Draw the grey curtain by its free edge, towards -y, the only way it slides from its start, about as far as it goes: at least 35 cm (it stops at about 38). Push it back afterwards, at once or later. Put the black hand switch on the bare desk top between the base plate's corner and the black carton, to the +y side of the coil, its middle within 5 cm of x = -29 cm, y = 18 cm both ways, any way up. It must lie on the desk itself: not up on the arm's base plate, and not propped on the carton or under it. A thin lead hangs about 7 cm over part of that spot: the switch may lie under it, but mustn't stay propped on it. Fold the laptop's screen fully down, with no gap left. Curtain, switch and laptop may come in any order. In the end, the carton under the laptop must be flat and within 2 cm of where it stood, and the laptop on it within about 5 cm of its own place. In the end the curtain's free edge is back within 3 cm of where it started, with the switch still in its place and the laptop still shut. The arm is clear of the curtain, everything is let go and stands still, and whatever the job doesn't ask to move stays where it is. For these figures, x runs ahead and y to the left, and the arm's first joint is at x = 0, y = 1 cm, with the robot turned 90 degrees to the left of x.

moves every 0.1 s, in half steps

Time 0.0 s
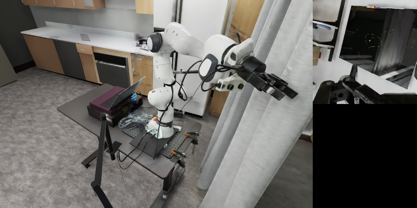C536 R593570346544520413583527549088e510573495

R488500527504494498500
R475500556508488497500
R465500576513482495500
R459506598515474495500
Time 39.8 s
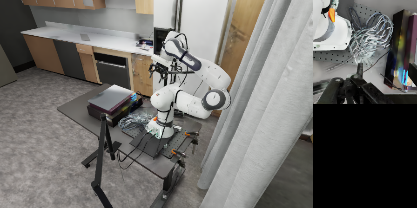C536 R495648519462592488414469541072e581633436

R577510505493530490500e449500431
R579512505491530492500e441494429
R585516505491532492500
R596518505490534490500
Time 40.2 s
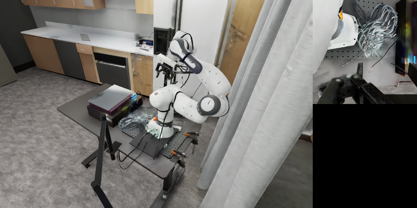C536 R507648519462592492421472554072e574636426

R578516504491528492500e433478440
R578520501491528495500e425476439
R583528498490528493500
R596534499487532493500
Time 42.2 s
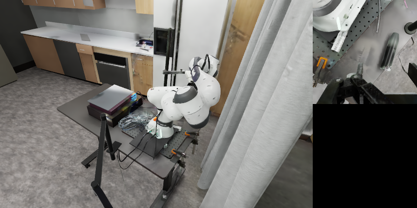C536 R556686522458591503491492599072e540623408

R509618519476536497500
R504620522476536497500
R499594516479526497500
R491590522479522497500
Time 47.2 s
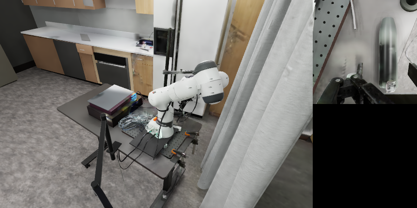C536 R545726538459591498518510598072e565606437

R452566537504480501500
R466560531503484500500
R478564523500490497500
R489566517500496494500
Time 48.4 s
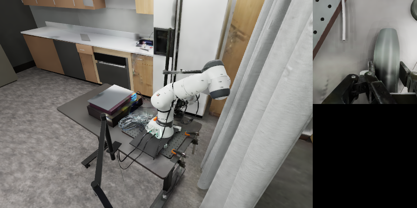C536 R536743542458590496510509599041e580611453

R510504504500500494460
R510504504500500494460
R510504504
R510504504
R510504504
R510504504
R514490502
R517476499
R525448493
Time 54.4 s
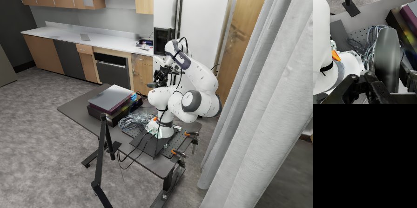C536 R494655512448582478448490585041e554624414

R431520534527458476490e598460594
R430522549523466478490
R433522561519474479490
R436522572513482480490e562404639
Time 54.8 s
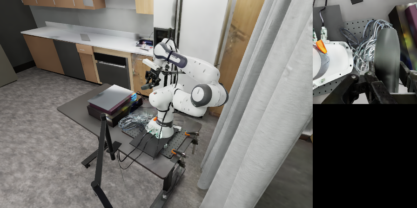C536 R481660517461590480431486571041e566617427

R460514561508490483490e553426622
R463508569504498484490
R461500581501504487490
R460498596501508487490e502406636
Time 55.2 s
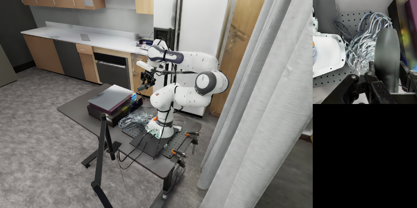C536 R474664524468593482427488568041e570607442

R469494586500508489490e505424622
R468498590498512487490
R466498599498518487490
R466502610498522487490e458418616
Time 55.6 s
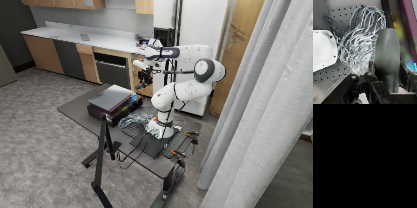C536 R470666532470594482429491570041e569597454

R474500596500520489490e464434600
R477504601498522487490
R479506606498526487490
R479510617499530486490
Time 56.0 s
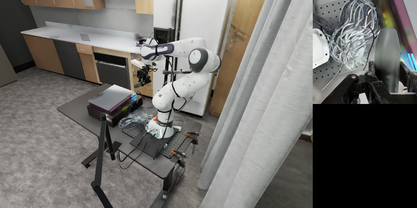C536 R466670544473595483437496578041e562588466

R484506600501526487490
R490510602499528486490
R493514605498532487490
R494514612498536487490
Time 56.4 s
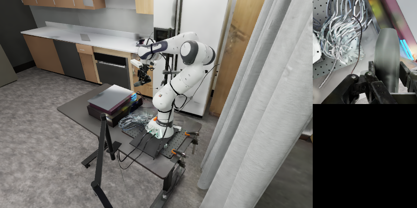C536 R465674556477596485447501585041e552580474

R500520615497540489490
R505522616497544489490e421466574
R506520606497540489490e429474568
R511524603497542489490
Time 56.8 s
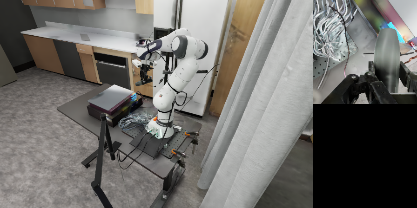C536 R467680568479597486463505593041e542576481

R515528601497544489490
R515520590498540490490
R522528585498542487490
R526536584498544487490
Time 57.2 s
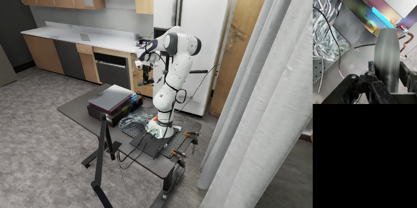C536 R471687577481597487482510598041e533573488

R520528573498538490490
R525538567498540487490
R527546563498542487490
R521536554500536489490
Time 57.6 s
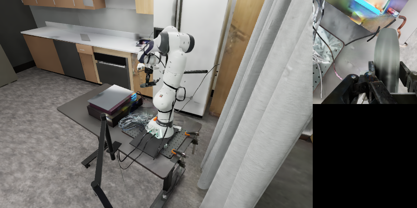C536 R476695583484598487500513599041e523573493

R523546543497536489490
R524554536497536489490
R524558530495536490490
R526566522494536489490
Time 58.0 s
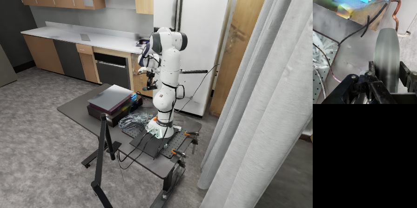C536 R480705584485598485517518597041e514573498

R527572514494534489490
R529578507497532489490
R522556512500524492490
R517556505500522494490e429520524
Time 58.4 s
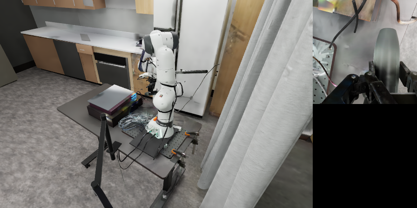C536 R484718582487598482533521592041e502576504

R510558498500520497490e430522523
R508562494501520499490
R499562480501516499490
R487558467503514500490
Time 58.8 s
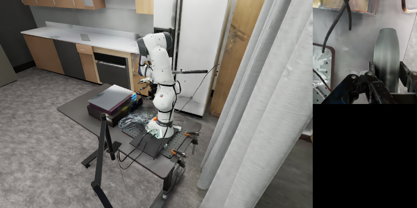C536 R486728577486597481543523587041e494579508

R482540472503510503490
R476532470504506504490
R476524473507504507490
R478516482507502507490
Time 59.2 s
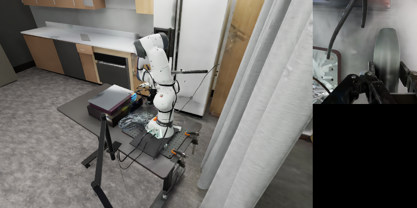C536 R484736569484597481547524585041e489581509

R481514485507500507490e491502495
R483510492507500507490
R484508496507498507490
R483504501507498504490
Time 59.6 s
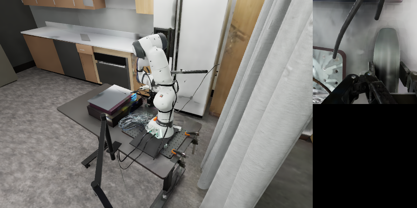C536 R483739565482597483548524585041e487581509

R480504501507496504490
R477504498504496504490
R476508497
R474510495
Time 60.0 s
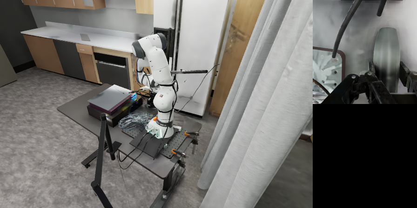C536 R484741564481597485548522585040e487582509

R471512493
R470510494
R469506496
R469502498
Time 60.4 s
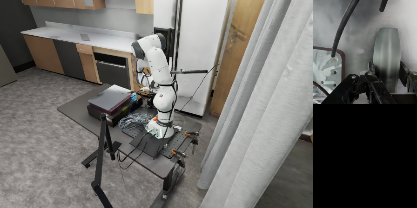C536 R484742563481597486548522585040e486582510

R469500498
R469498501
R469498501
R469498501
R469498501
R469498501
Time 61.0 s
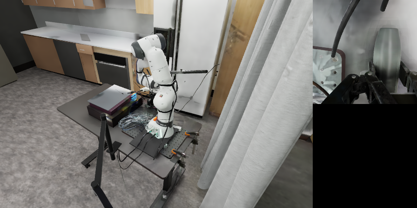C536 R484742563482597486548522585040e485582510

R486500501500498503518
R500500500500500500518
R501480501500500500518
R503460508500500500512
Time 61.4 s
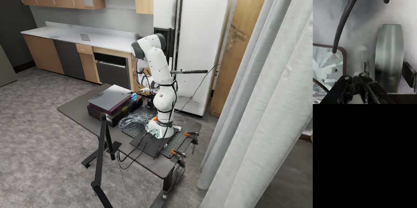C536 R485743562483597485548522585056e486582509

R501430517
R494406521
R467396535503502508500
R445396547503502511500
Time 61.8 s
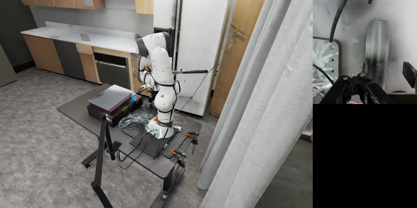C536 R488734566486598485548520586058e494578505

R448422536500502511500
R458448524500502508500e542484479
R474468514
R483480509
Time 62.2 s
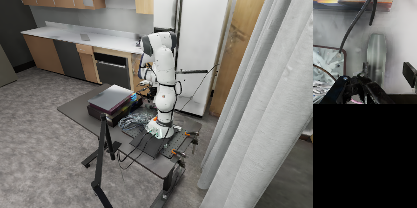C536 R484728569482597487548520586058e501575502

R485482508
R486484506
R488484508
R490486507
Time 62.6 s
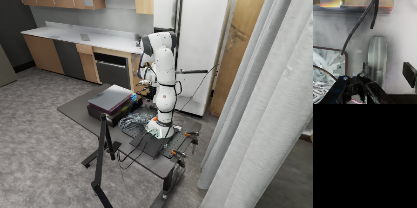C536 R482727569482597486548521585058e501575502

R493490505
R497496503
hold
hold
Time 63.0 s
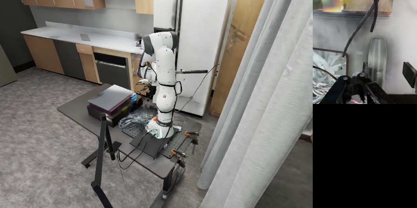C536 R482726570481597486548521585058e502575501

hold
hold
hold
hold
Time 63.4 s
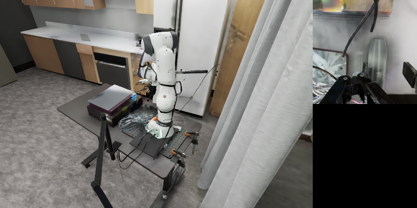C536 R482726570481597486548521585058e502575501

hold
hold
hold
hold
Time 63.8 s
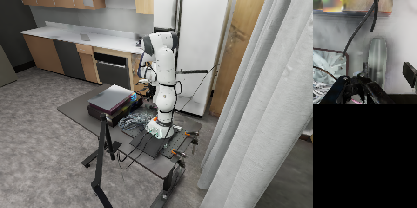C536 R482726570481597486548521585058e502575501

hold
hold
hold
hold
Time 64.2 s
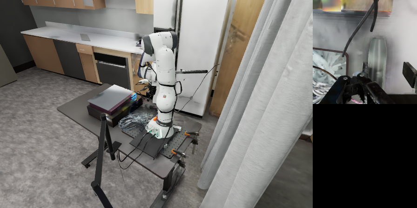C536 R482726570482597486548521585058e502575501

done
